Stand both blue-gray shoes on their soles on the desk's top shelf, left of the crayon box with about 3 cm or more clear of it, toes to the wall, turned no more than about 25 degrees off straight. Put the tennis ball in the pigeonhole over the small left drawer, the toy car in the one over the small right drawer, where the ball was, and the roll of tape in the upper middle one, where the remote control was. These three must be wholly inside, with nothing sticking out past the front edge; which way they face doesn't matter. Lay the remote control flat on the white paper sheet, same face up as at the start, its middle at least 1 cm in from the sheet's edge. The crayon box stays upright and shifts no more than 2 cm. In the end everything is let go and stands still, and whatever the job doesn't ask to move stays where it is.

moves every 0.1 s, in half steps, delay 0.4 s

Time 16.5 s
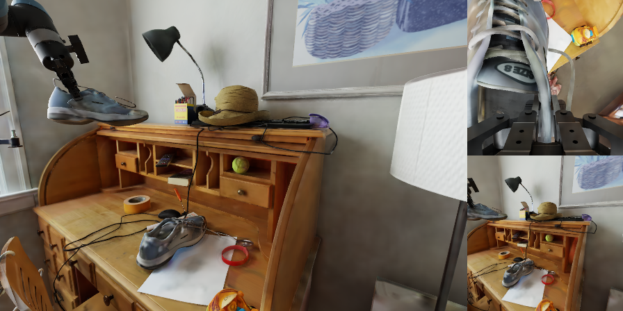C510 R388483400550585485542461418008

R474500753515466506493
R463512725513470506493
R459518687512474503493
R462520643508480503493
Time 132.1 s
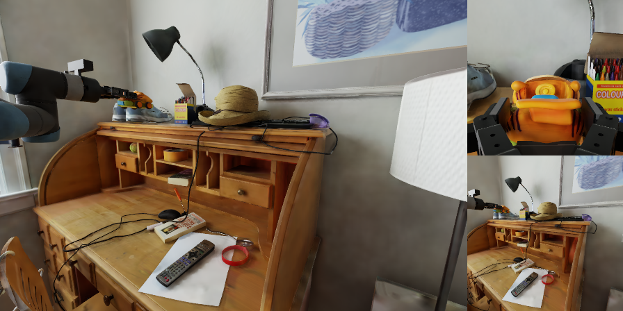C510 R403478434546503589589500454063

R498496498
R498496500
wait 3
R515510496
R553538480
R604580455498504500490
R641618423498506500490
R653644392498508500490
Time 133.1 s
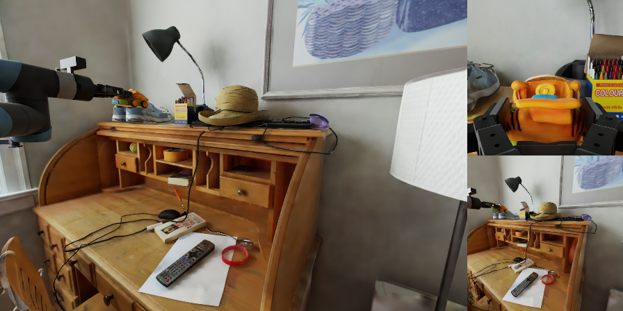C510 R401477432546503589589500454063

R642656365498506500490
R615654352500506500490
R581638356500506500490
R550610381
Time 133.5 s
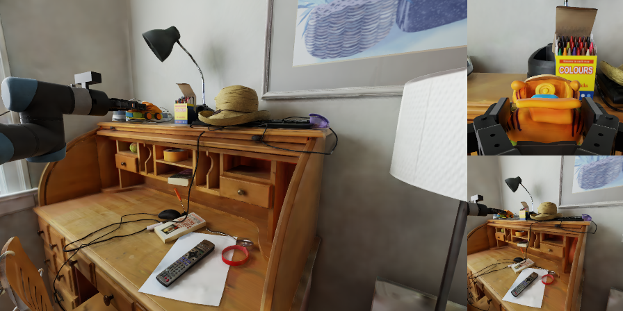C510 R420492422548503588588499452063

R525572422
R510534467
R501510492
hold
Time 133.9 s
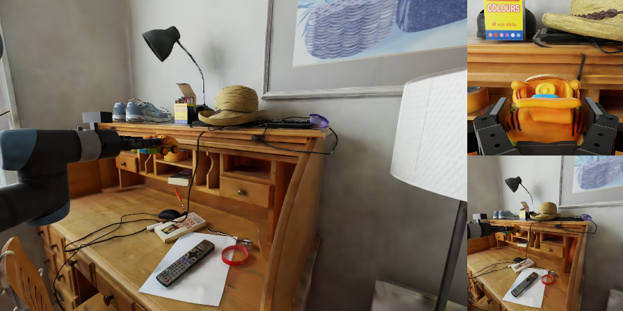C510 R440518397551503586586498449063

hold
hold
hold
R514504500
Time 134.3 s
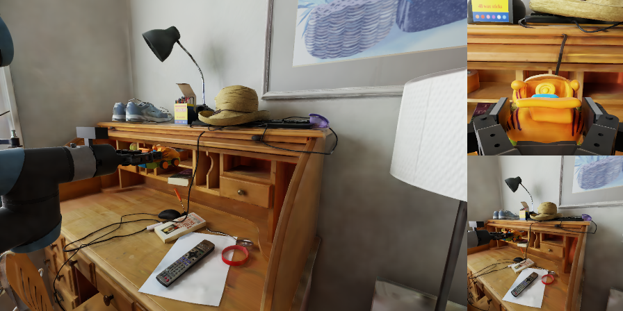C510 R442524390552504586586498448063

R550508500502502500490
R599512499
R643520502
R668526509500502502490
R679534518
R670538527
R651538533
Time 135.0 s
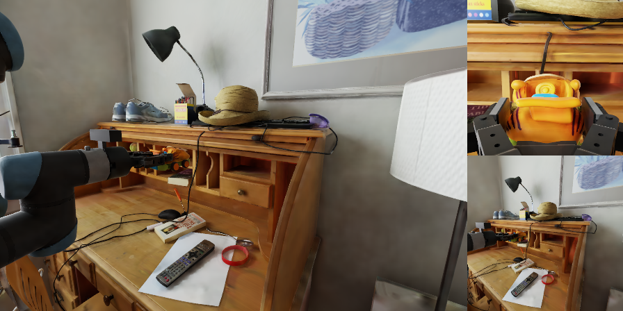C510 R453526389552503585585499448063

R617534533502502500490
R574524524
R533514512
R508504503
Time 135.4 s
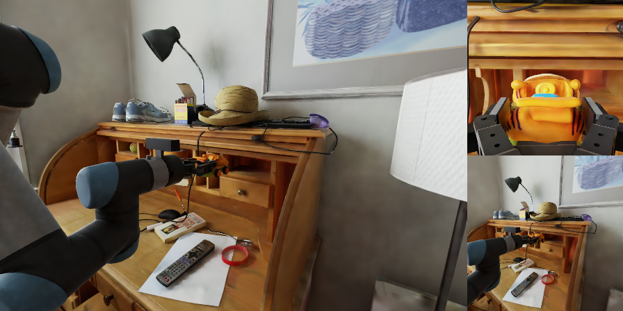C510 R484531393553503585585499447063

hold
hold
hold
hold
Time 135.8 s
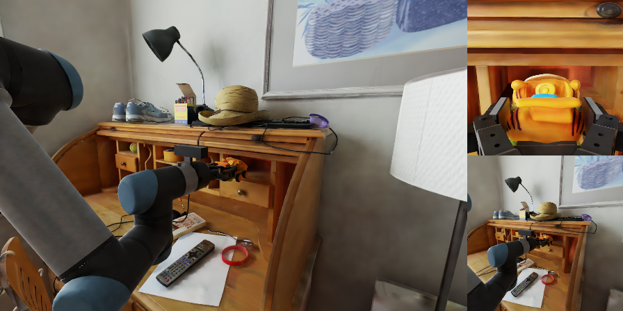C510 R497535396554503584584500446063

R504502504
R505502507
R509504513500498500490
R510504515
R515504524500496500490
R517504526500496500490
R519506528500494498490
R517506528
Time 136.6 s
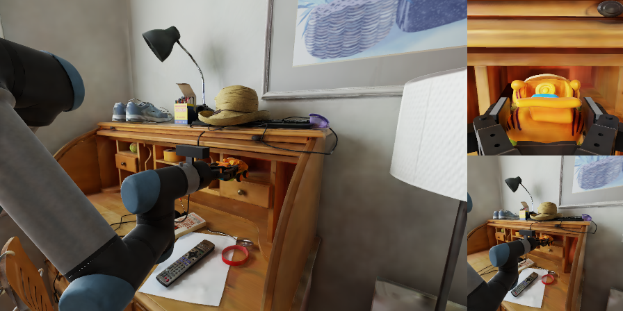C510 R498535398553503584585500447063

R517504528
R517502530
R517502528
R517502528
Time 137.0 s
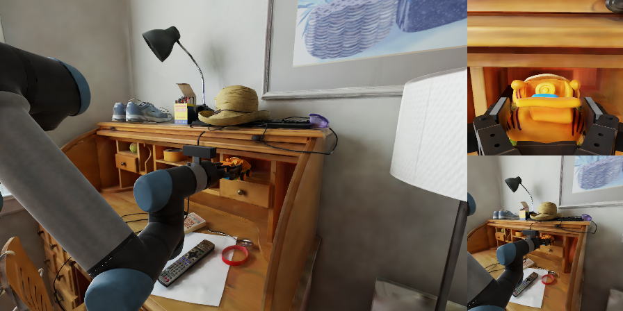C510 R501536402551502586586499449063

R517502528
R519502528
R514504522
R514504522
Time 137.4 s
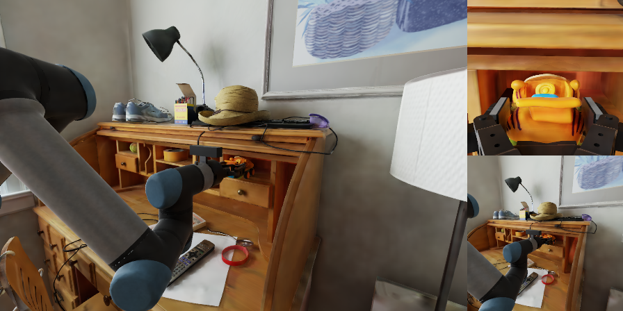C510 R504536407551502586586499449063

R513502524
R519502528
R514502520
R514502522
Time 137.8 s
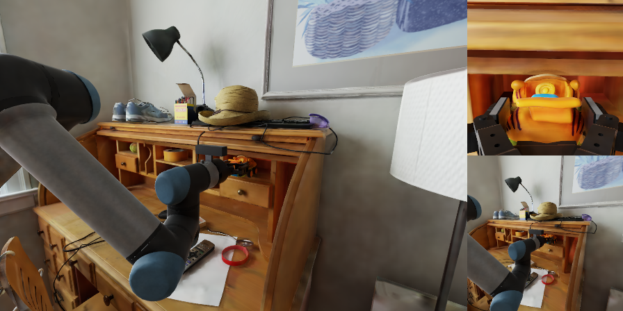C510 R507536412551502586586499449063

R514502522
R515502526
R514504522
R512502519
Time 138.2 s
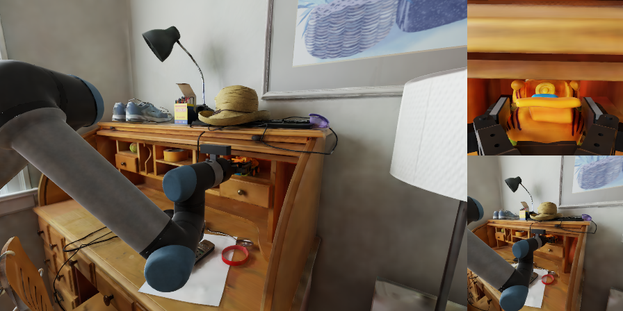C510 R509536416551502586586499449063

R512502517
R510502517
R510504517
R508504515
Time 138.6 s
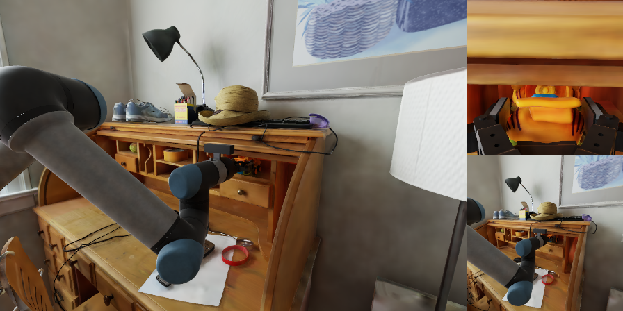C510 R512536420551502586586499449063

R509502513
R507502509
R505502509
R505502509
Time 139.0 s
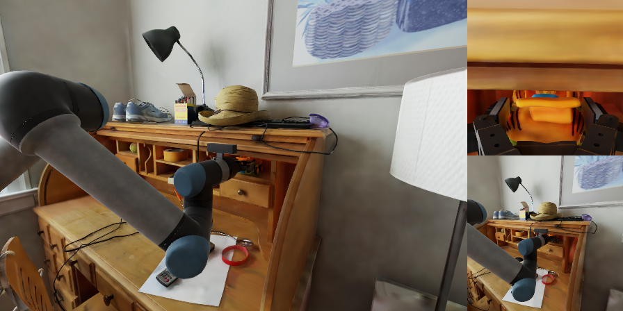C510 R513536423551502586586499449063

R505502511
R507502509
R505502507
R505502507
